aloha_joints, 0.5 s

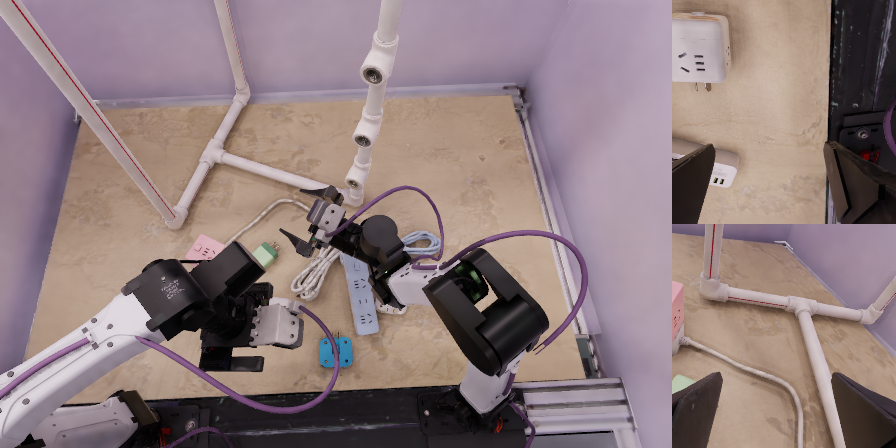R joints 33 106 39 69 -27 -18, 365 13 144, 51 86 3, 81 -49 32, 81. L joints -51 77 68 -71 15 43, 131 113 147, -11 -28 -95, -99 10 8, 83. Camera -9 -49 909, 41 -2 -91, -5 -100 0
[-0.885, 1.353, 1.186, -1.236, 0.261, 0.744, 0.94, 0.572, 1.859, 0.689, 1.210, -0.467, -0.310, 0.91]

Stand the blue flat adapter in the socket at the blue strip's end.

[-1.168, 1.496, 1.290, -1.213, 0.094, 0.898, 0.99, 0.572, 1.859, 0.689, 1.210, -0.467, -0.310, 0.91]
